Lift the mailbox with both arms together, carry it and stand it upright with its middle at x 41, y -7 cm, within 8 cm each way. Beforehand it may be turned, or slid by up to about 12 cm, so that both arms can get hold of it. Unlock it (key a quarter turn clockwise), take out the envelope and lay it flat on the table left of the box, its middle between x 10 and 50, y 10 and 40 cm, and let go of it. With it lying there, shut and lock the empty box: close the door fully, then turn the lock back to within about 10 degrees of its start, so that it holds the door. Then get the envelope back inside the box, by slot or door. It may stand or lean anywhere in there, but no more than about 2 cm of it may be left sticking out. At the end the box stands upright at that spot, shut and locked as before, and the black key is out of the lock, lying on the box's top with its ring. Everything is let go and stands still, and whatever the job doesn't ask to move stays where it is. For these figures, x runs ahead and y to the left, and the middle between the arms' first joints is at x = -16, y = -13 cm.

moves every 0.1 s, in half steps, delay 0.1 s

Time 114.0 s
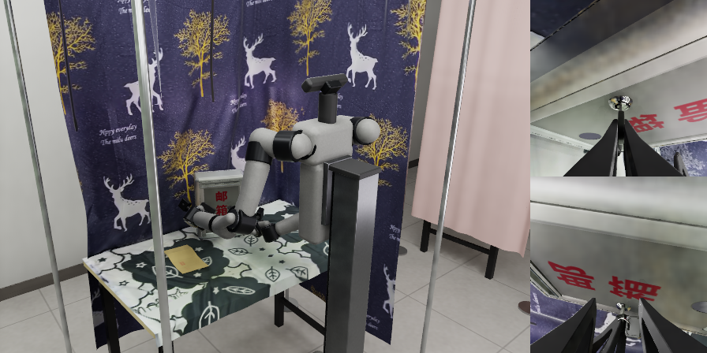C520 R466707706433480571494597522037e571673661 L447709703518523596549414511004e486665593

R498498506484500497522 L498500499510498464497
R498498506485500496515 L498500499510498464497
R497498503485500496522 L497500500507500464497
R496498502485500496516 L498500499507500464497
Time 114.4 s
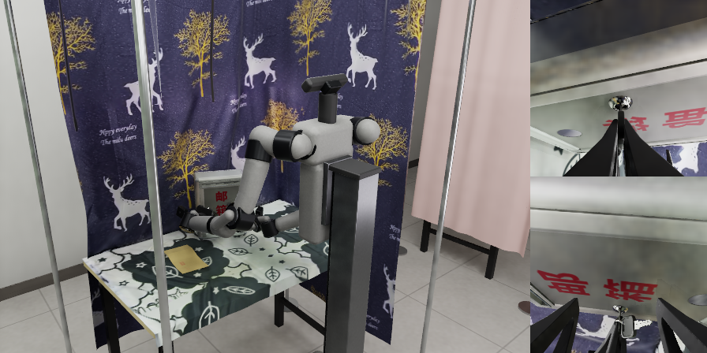C520 R465708707432490573497599510065e572673663 L447708703522510597524403504004e484664597

R489498504487500497521 L498500499507500464497
R483498501490500499514 L497500497508500462497
R472498500493500499507 L497500500508500465497
R461496496 L497498500508500465497
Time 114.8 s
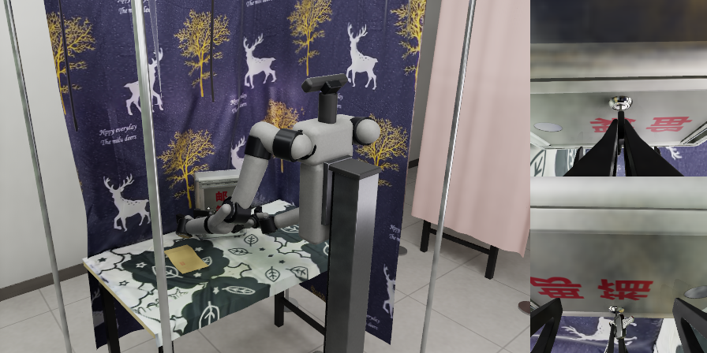C520 R463708707432498574500600502089e571672663 L447708702524497597497400498004e481661604

R454496495 L497498500504500480497
R456496497
R465492502
R471488504
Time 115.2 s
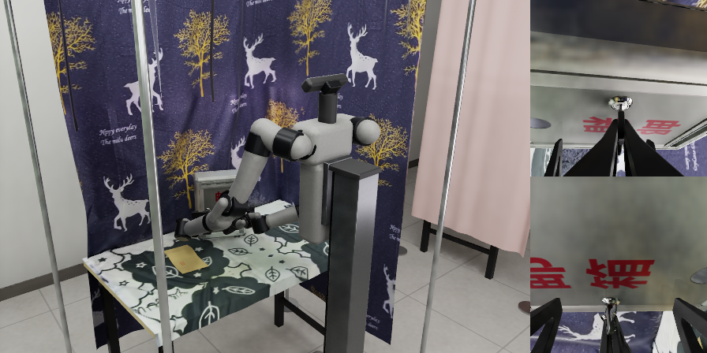C520 R456709705432501574501600499089e563671662 L447708702523491597485401494004e478658609

R475492505
R479494506
R482492506
R489492504
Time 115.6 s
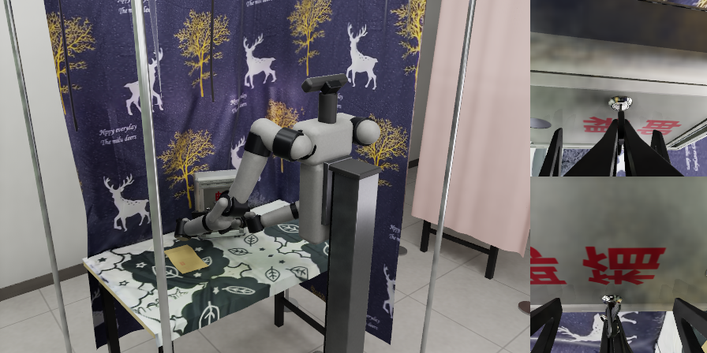C520 R451709705432501574501600499089e559669662 L447708702523491597485401495004e478658609

R489494507
R488496511
R486494514
R488492511
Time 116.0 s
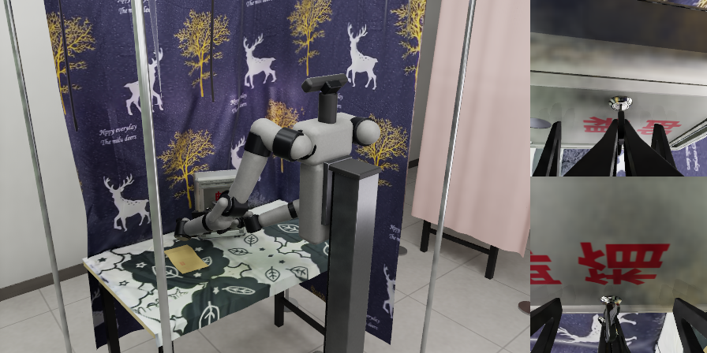C520 R449709706432501574501600499089e556668662 L447708702523492597485401495004e478658609

R494492508
R499496504
R499498504
R499498504
R499496504
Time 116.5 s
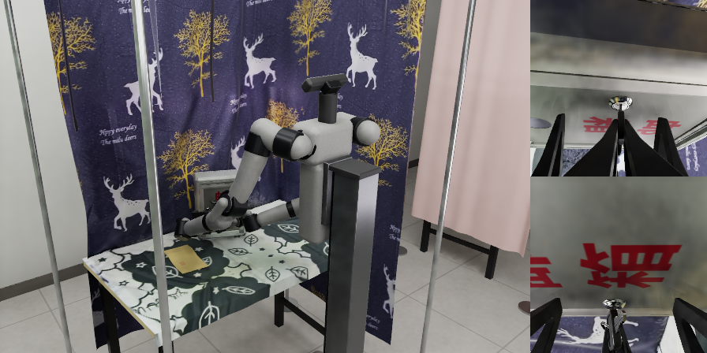C520 R448709707432501574500600500089e555667662 L447708702523492597485401495004e478658609

R500496503
R500496503
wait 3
L502500491
L505500481
L508502472
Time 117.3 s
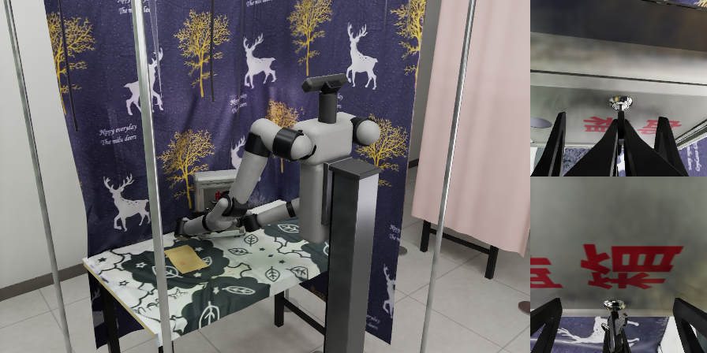C520 R448708706432500573500600500089e555667662 L447708702523493597486401496004e479659608

R500498506 L511502468
R502498513 L511504468
R506498515 L507504470
R504500511 L501500480
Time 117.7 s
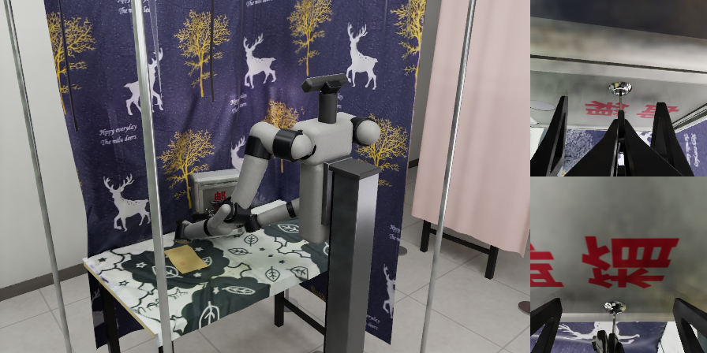C520 R448708705431499572500600500089e555668662 L448707697523492597486401496004e481661602

R504498511 L498504477
R506498515 L497504476
R507500516 L495502475
R506498518498506499500 L492502472
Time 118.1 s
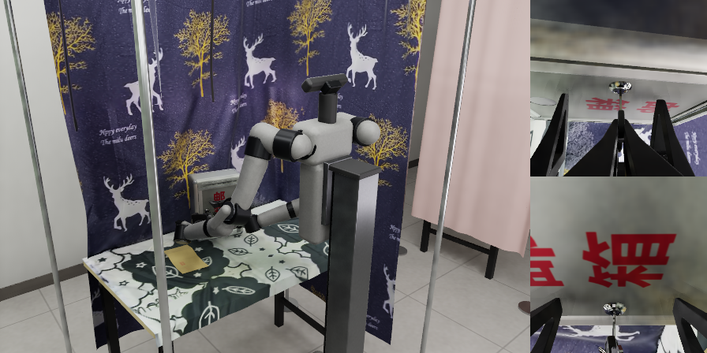C520 R447708704430499572499600500089e555668662 L447707696523493597487401496004e481661601

R506498521498506499500 L492502475
R506498518 L490502484
R503502503 L497496500
L499492504
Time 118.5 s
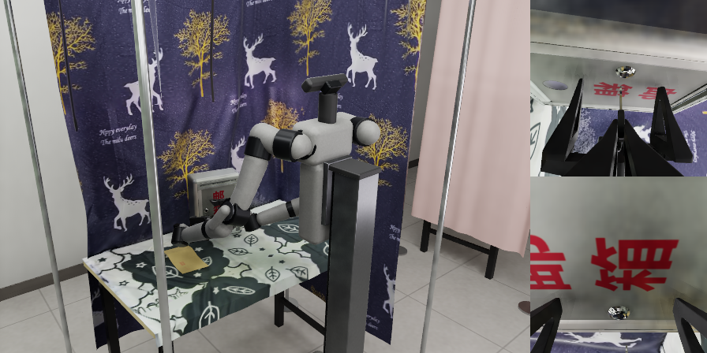C520 R448707707432499573499600501089e555667662 L446709691523494597486401497004e480661599

L499492504
L499492504
L499494504
L497496503
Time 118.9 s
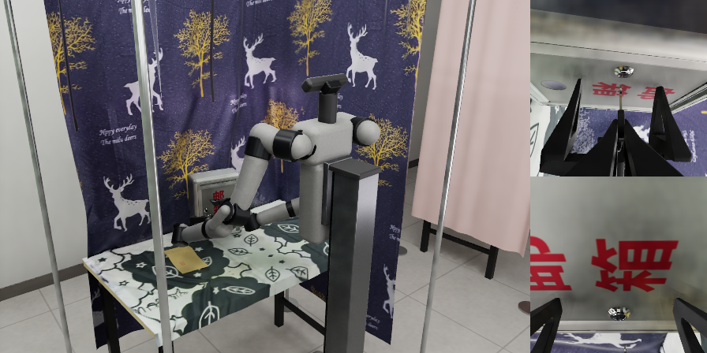C520 R448707707432499573499600500089e555667662 L446709691523493597485401497004e480661599

L497498500
L499498502
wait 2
R529498493 L496496489
R558492486 L494494476
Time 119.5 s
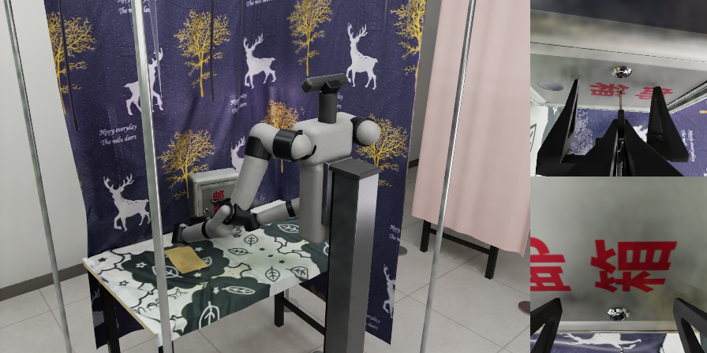C520 R448707707432499574499600500089e556668663 L446708692523492597485401495004e481661598

R567504486 L495496472
R570508491 L499494476
R570490494 L504482483
R566478496 L506478487499500502497
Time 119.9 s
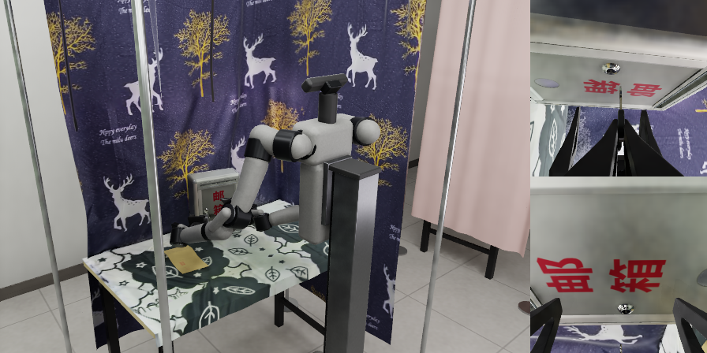C520 R460704705432500574499600499089e570672664 L445705688522491597485401494004e482662594

R574468505504498498500 L508462494497500510497
R582450509506494500500 L513444500496500515497
R575428519509490505500 L515422510496498523497
R566420524510486506500 L515418513493498530497
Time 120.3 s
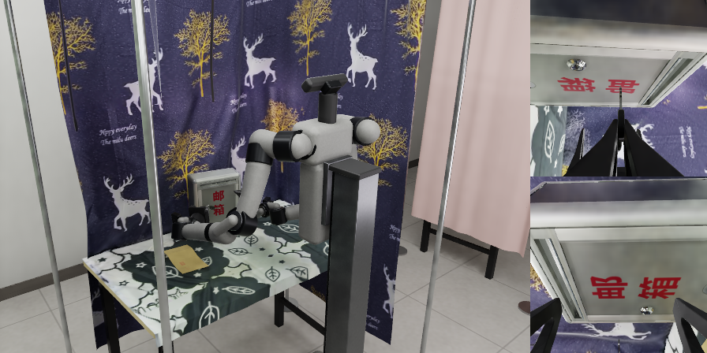C520 R475695706431498572497600500089e587671670 L446694688522495597495400496004e487666589

R555408531512484507500 L514414517493496533497
R549404526512482507500 L509416518493496536497
R530448514507490504500 L504426527491498529497
R510488506 L499438536489500522497
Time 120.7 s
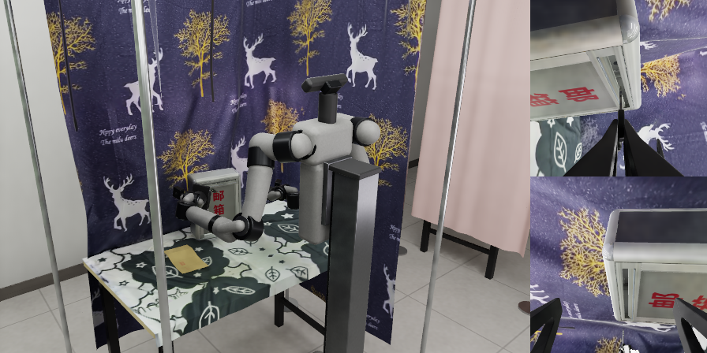C520 R486677711425489565491599507089e602664680 L448677692520505598519402501004e491667586

R500506500 L494454532491500516497
R500504500 L494454547491504511497e452470520
R501504498 L488466558485506508497e434456528
R500504497 L483470554484508510497
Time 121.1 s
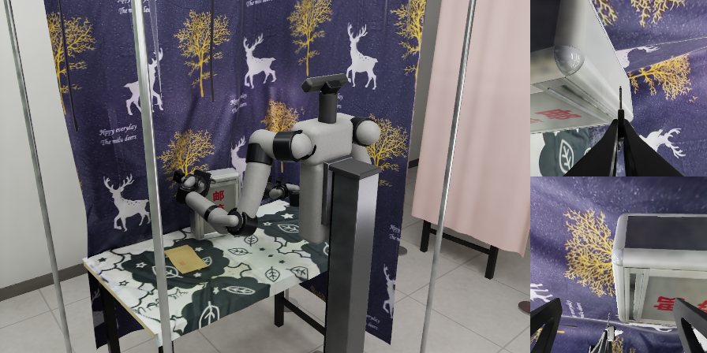C520 R486676712424488564491599507089e604663681 L447668700520514597528404508004e485664590

L477476552488504508497
L486492554492504504497
L491498548493504502497e458456525
L491498532493502502497e461458509
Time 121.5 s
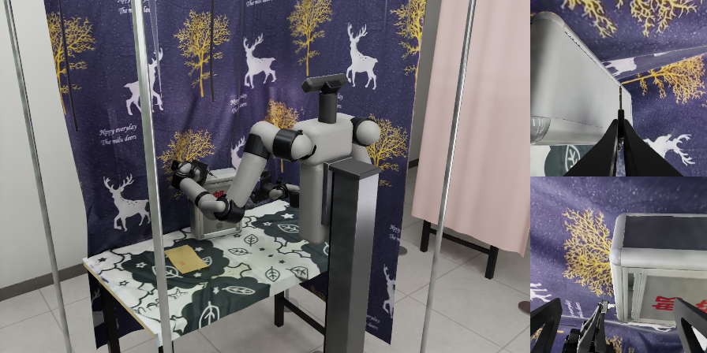C520 R486676712424489564491599507089e604663681 L444665710523523595532406515004e476657598

L490498521
L487504518
L499514520
L503510518e486480507
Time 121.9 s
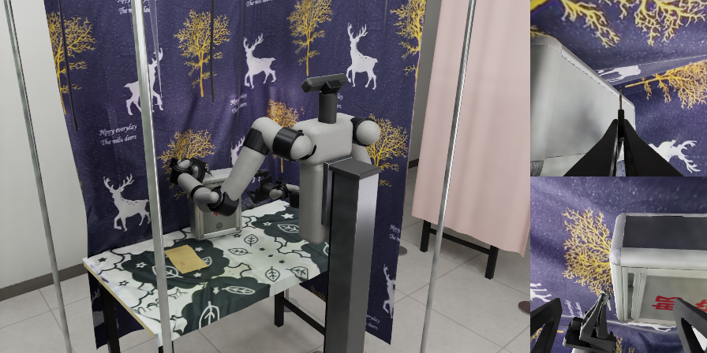C520 R486676712424489564491599507089e604663681 L441666714523525594533407517004e471651600

L501504517e483476501
L498506509
L493510505
L500516506
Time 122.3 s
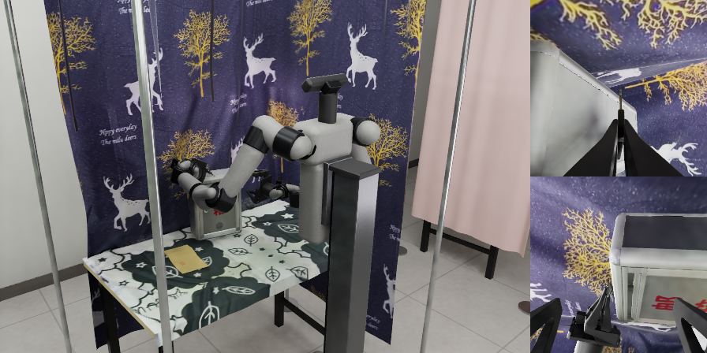C520 R486676712424489564491599507089e604663681 L441667717523525594533407517004e469649601

L502514504
L503504505
L503502503e493490499
L503502503e494492498
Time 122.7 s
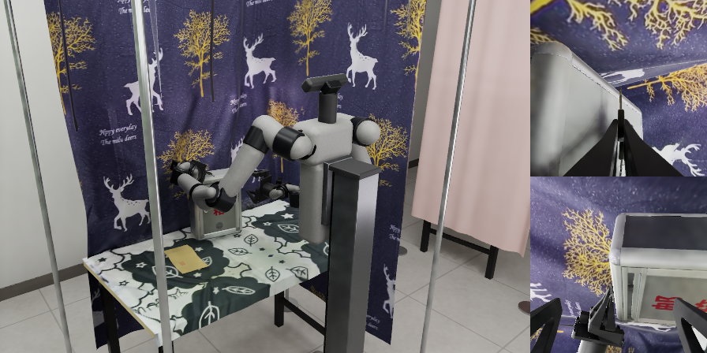C520 R486676712424489564491599507089e604663681 L441669718523525594533407517004e469649602

hold
hold
hold
L501500498500506516514
L500498497498512530500
